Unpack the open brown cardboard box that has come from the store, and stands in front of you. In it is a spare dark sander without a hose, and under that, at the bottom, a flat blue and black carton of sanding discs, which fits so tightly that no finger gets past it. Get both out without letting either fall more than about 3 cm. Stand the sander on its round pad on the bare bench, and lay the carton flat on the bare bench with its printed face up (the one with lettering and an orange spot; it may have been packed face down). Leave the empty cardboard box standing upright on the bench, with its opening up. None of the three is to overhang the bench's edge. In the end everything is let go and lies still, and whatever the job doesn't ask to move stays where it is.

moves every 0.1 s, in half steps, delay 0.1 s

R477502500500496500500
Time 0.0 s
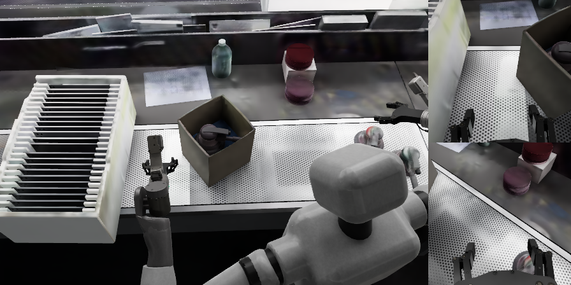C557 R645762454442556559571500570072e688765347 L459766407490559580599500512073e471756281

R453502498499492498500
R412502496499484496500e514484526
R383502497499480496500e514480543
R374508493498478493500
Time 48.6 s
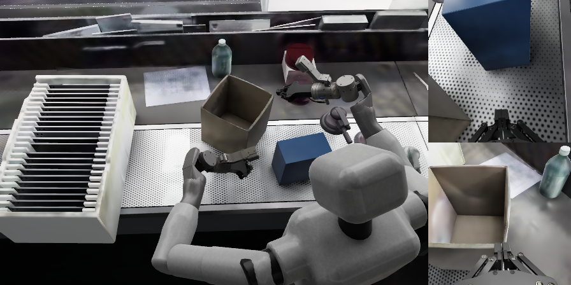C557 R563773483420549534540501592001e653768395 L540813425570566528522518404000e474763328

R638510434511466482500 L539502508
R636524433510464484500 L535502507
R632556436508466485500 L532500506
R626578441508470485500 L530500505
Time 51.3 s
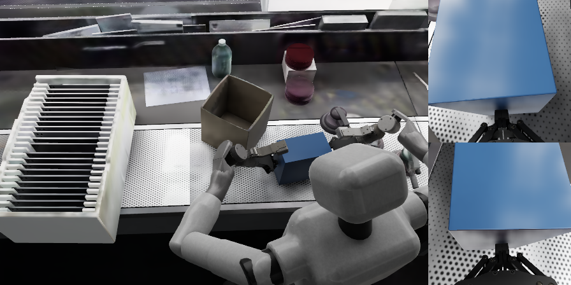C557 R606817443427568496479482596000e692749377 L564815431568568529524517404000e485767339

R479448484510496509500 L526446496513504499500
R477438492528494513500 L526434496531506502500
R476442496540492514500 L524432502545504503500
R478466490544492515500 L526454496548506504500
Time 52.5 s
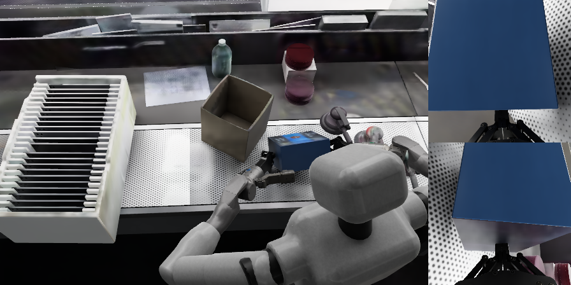C557 R603808447415535539485413546000e698748362 L560806436552534578512588454000e479771320

R480490491533494517500 L530492489534508504500
R481492493528494513500 L532492489530508503500
R481492493524496512500 L532492489526506502500
R484490492516496510500 L532490489519508499500
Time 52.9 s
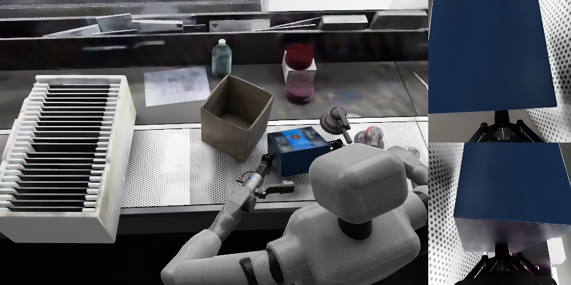C557 R602808448412520544491403524000e695756358 L559806437550520584505597474000e480773317

R484492490510494509500 L532490489513508497500
R484490490505494505500 L533486492509508498500
R484492490501496504500 L533486490503508497500
R485490488501496504500 L532484489501508496500
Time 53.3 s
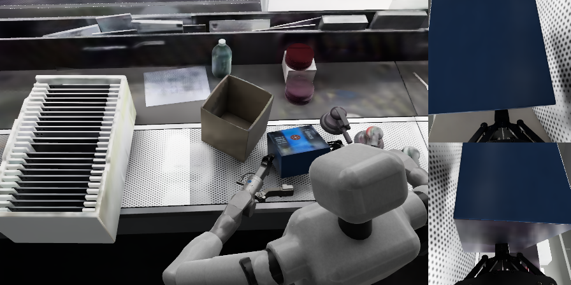C557 R602808448412516544492402520000e693758358 L559807437550516585504598479000e481774317

R485490488499496504500 L531484491501508496500
R485490488499496504500 L531482491503506495500
R483490487501496504500 L531482491503506495500
R483490487501496504500 L531482491503508495500
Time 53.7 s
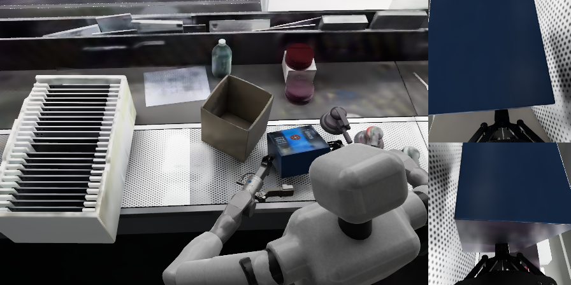C557 R602808449412516544492402520000e693758358 L559807437550516585504598479000e481774317

R485490488499496504500 L531482491501508494500
R485490486499496504500 L531482491501508496500
R483490485499496504500 L531482491503508497500
R483488487501494504500 L531480491503508495500
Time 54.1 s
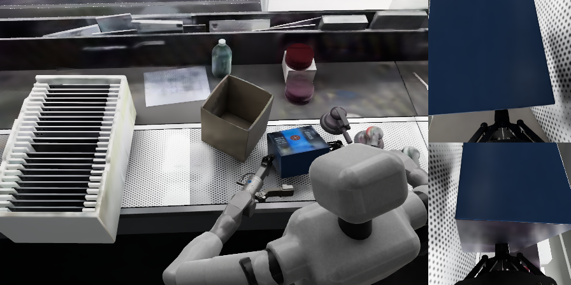C557 R602808448412516544492402521000e693758357 L559807437550517585504598478000e481774317

R485486488501494504500 L532480489503508495500
R485488488499496504500 L532482489503508495500
R483490485499496504500 L532482489503508495500
R483488487501494504500 L532482489503508497500
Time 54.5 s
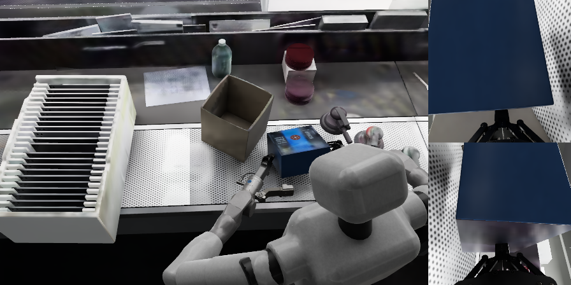C557 R602808448412516545492402521000e693758357 L559807437550516585505598479000e481774317

R485488488501494504500 L532484489503508497500
R485488488501494504500 L532484489501508496500
R483502485499496504500 L532494489501508494500
R483512485499496504500 L531504491503508495500
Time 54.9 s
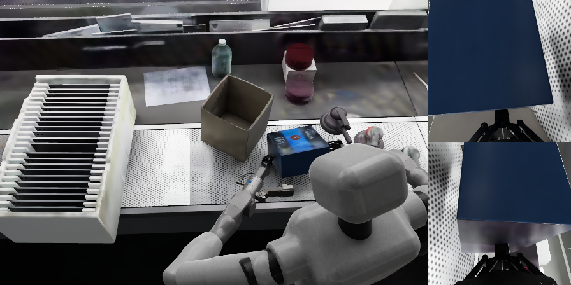C557 R602808449412516544492402520000e693759358 L559807437550516585504598479000e481774317

R485528486499496504500 L532520489501508496500
R485534486499496504500 L534528488501508496500
R487534478499496504500 L536528478501506494500
R489530470499496506500 L538526471501506494500
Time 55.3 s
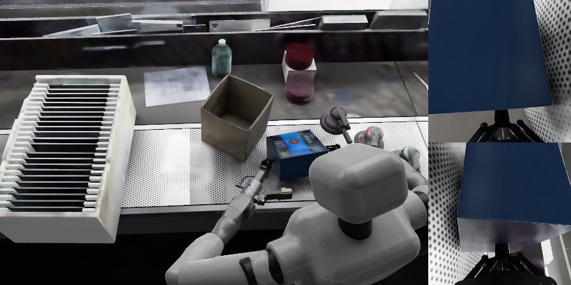C557 R602815448412516545492402520000e690762357 L559814436550516585504598479000e483775317

R491532463497494503500 L540528465501508496500
R490532456497494503500 L538526462501508496500
R491522463499496504500 L539516469501508496500
R489516470 L537510474499508496500
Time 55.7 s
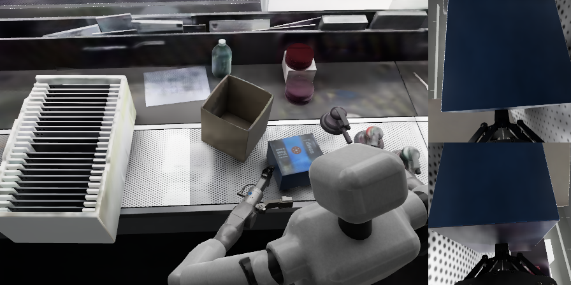C557 R603822443412516544492402519000e689764356 L561821431550516585504598480000e485777315

R486504480 L535496484501506494500
R485498484499496504500 L532490487501506494500
R485498486 L532490487501508496500
R485498486 L533490490501508496500
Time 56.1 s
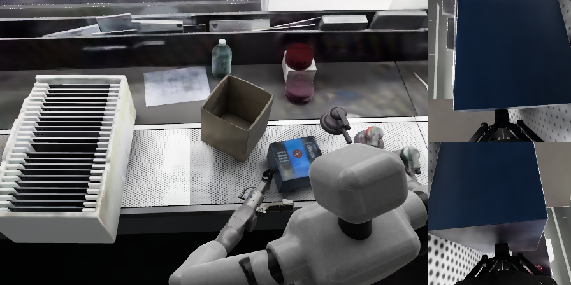C557 R604823442412515544493402519000e689764355 L561822430550515585505598480000e485778314

R485498486 L532490489501508496500
R483498485 L532490489501508496500
R483498485 L532490489501508496500
R485498486 L532490487501508496500
R485498486 L532490487501508496500
R483498485 L532490489501508496500
R483498485 L532490489501508496500
R485498486 L532490489501508496500
R485498486 L532490487499508496500
R496496491 L520488486499508496500
R507496496 L506488483501508496500
R525494506 L486486480501506496500
R541492517 L468486481
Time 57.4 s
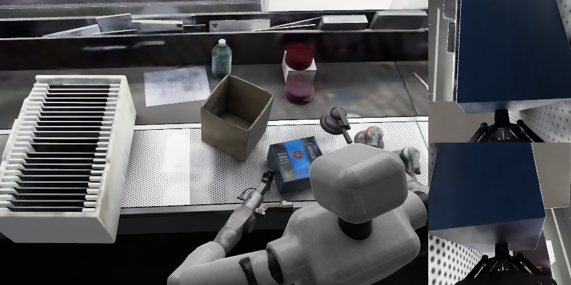C557 R605822441410513542495402520000e690763356 L561821427554515583505598479000e483776313

R553480520499500498540 L453476484498500500540
R553464518497502497540 L450462485498500500540
R547452510491500496540 L461444484493500496540
R539444500485498494540 L467436483485500494540
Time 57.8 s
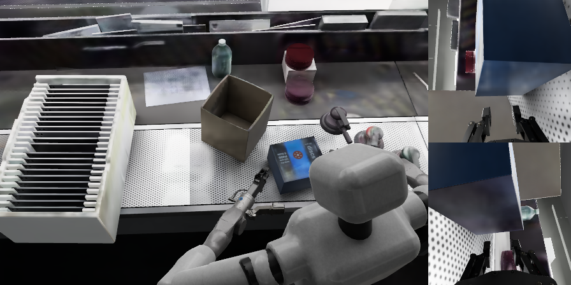C557 R616816445411516542494403524042e694755358 L552815423553517583507597475042e476770308

R532442496483498494530 L475432483484500496530
R527446490483498494516 L479434484484500496516
R523456489485498492500 L483442485487502495500
R521464491487498493500 L485448488490502498500
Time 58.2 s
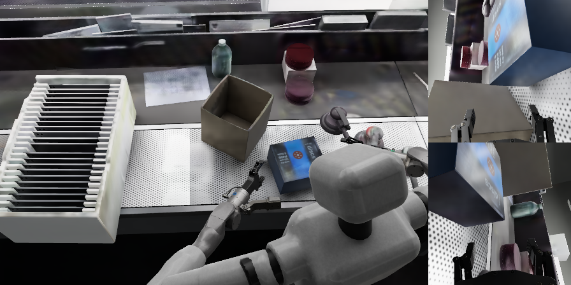C557 R622804444411524540491407536071e701740360 L547804420554526580511592463071e469761303

R517470492487498495500e513450499 L486456490490500498500
R515472491489498495500e509470488 L487460493492500498500
R514472495493500496500 L489466493492500498500
R514476495492500498500 L491468494494500499500
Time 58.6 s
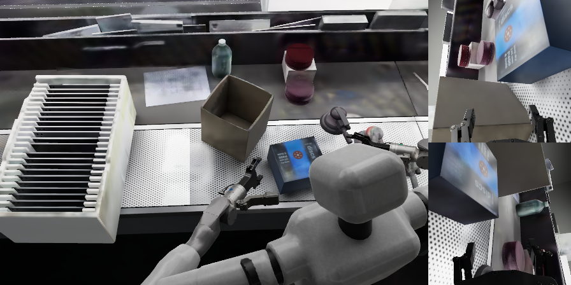C557 R625798443412530537487411543071e704731359 L545797418555531578513589456071e466756300

R509482496494500499500 L493474494496500499500
R506486500496500499500 L495480497
R502490500 L496488499
R502496500 L498494500
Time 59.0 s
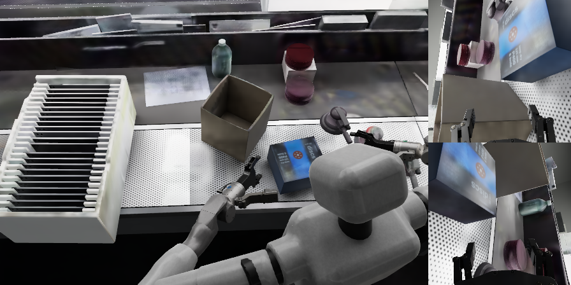C557 R627795443412532536487412546071e704729357 L543794417555532577513588454071e465753299

hold
hold
L502496500
L502496500
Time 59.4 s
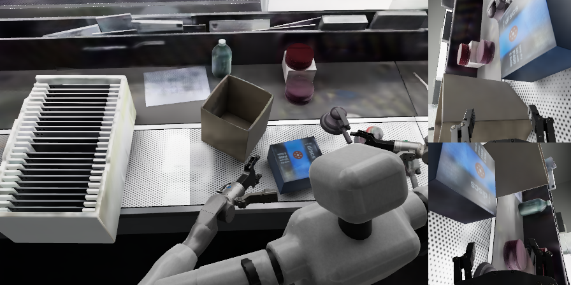C557 R627795443412532536487412546071e704729357 L543794417555532577513588454071e465753299

hold
hold
hold
hold
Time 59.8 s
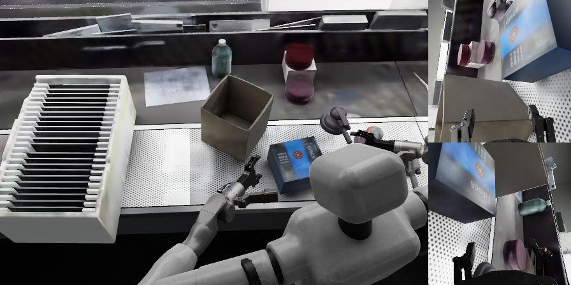C557 R627795443412532536487412546071e704729357 L543793417555532577513588454071e465753299

hold
hold
hold
hold
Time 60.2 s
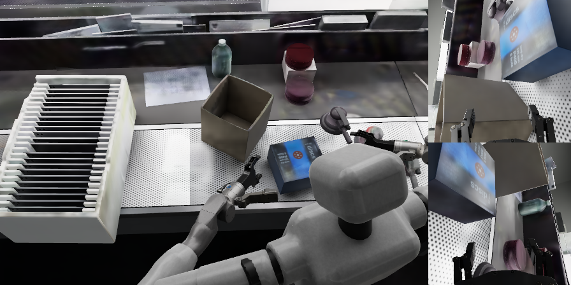C557 R627795443412532536487412546071e704729357 L544793417555532577513588454071e465753299

done
